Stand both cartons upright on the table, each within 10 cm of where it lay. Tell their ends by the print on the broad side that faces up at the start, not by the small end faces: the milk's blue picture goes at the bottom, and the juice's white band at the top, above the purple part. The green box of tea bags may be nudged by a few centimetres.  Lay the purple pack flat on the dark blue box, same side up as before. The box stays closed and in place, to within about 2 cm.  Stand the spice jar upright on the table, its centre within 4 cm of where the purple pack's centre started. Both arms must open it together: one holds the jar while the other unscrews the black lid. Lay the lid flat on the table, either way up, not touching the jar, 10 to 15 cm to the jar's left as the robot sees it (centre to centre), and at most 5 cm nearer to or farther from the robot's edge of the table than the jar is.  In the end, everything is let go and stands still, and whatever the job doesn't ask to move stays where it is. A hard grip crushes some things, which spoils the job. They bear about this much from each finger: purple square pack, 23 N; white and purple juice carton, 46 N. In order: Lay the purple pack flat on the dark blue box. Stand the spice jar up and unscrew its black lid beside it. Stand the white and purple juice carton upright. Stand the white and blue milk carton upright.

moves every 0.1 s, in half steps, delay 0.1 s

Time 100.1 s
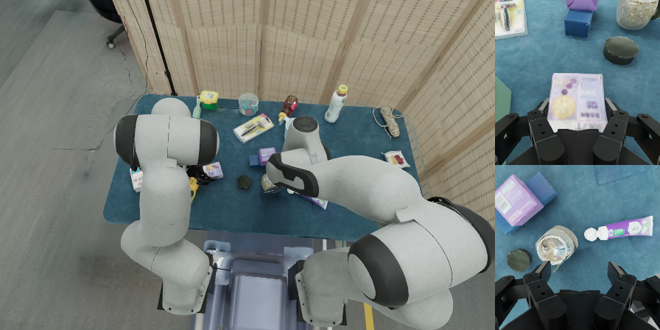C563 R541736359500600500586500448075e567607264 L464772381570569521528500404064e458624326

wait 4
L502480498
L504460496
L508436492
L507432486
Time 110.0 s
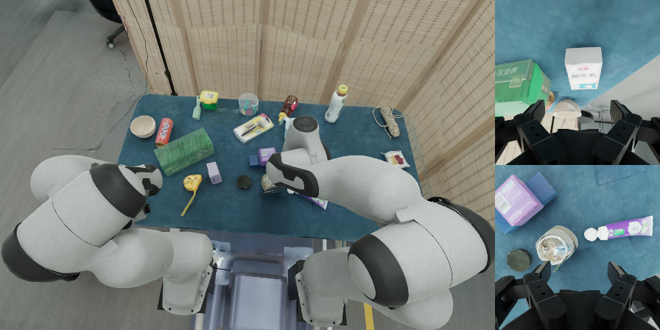C563 R541736359500600500586500448075e567607264 L391748361478567571405500470085e432608278

L492516498500492500500
L492514498500492500500
L494508500500494502500
L498504502
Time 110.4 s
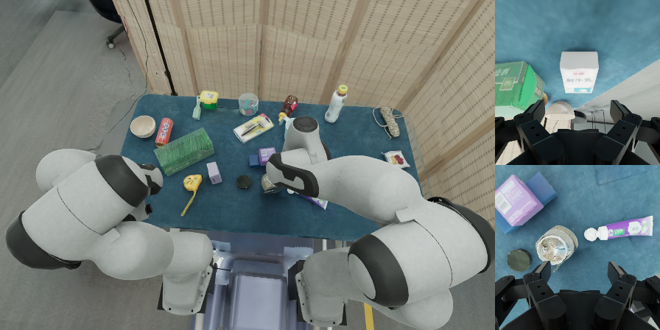C563 R541736359500600500586500448075e567607264 L389751361474567570406501465085e432608282

hold
hold
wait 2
L493516512
L489532525
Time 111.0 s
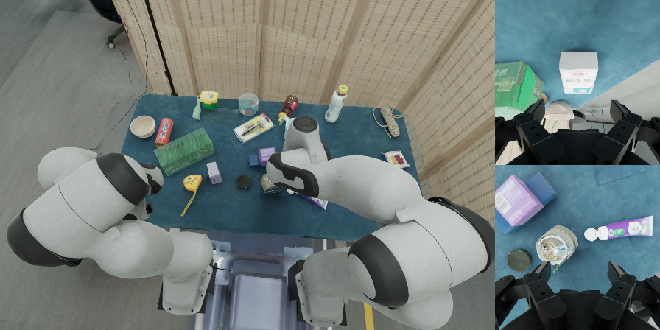C563 R541736359500600500586500448075e567607264 L389751361473567570407500464085e433609286

L486552539
L488558545
L489536527
L491534522
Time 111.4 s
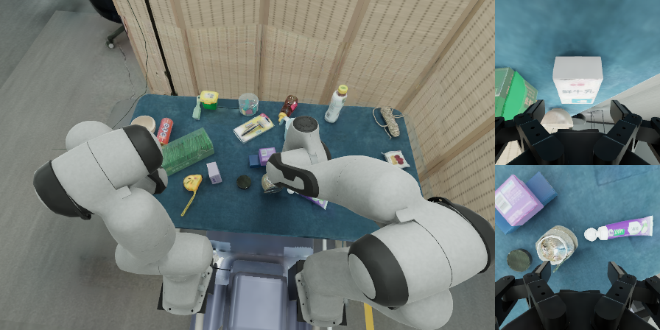C563 R541736359500600500586500448075e567607264 L386761368473567569406500465085e434613306

L489538527
L487552531
L495550526
L495524514
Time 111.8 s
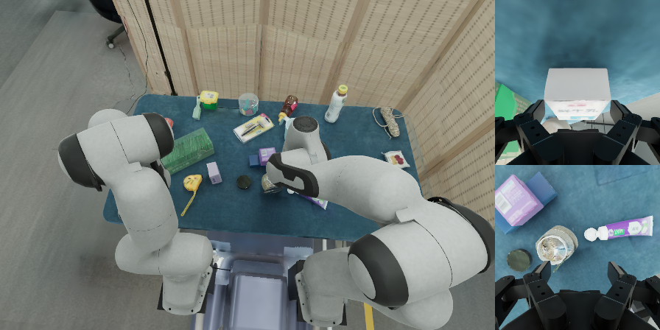C563 R541736359500600500586500448075e567607264 L384770373474567569406500465085e435619320

L494512508
L498508504500498498460
L500504504500500498460
L500500502500500500460
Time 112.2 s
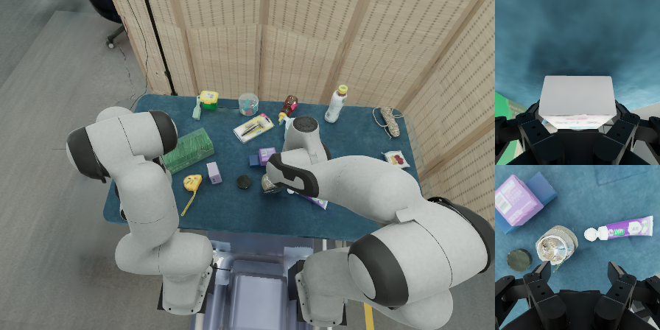C563 R541736359500600500586500448075e567607264 L383773374473567569407500464077e436622325

L500498500500500500460
L500500500500500500460
L500502502500500500460
L500502502500500500460
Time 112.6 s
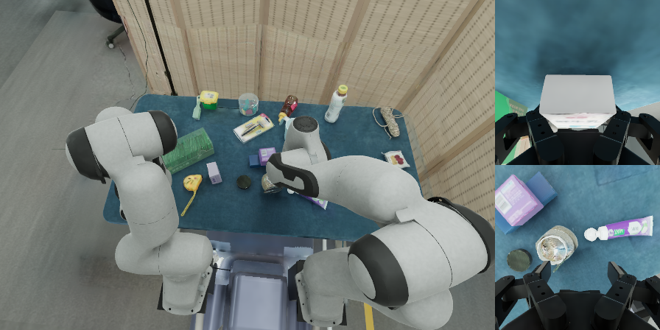C563 R541736359500600500586500448075e567607264 L383772374473567569407500464063e436622324

L500502502500500500460
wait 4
L498480506
L495458512
L489432525
